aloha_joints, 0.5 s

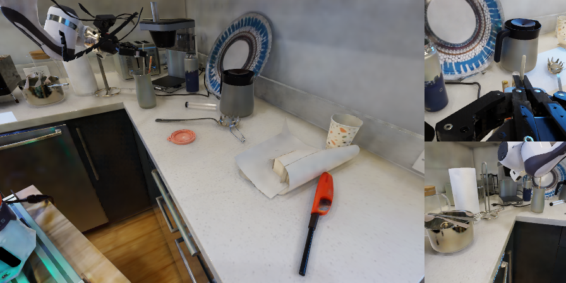R joints 22 23 17 -98 -81 93 -60, 666 178 235, 55 -79 -28, -82 -57 0, 4. Camera 67 -597 405, 68 48 -55, 57 -82 0
[0.390, 0.395, 0.288, -1.707, -1.408, 1.620, -1.043, 0.05]

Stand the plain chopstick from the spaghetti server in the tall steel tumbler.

[0.403, 0.446, 0.283, -1.698, -1.424, 1.616, -0.999, 0.00]
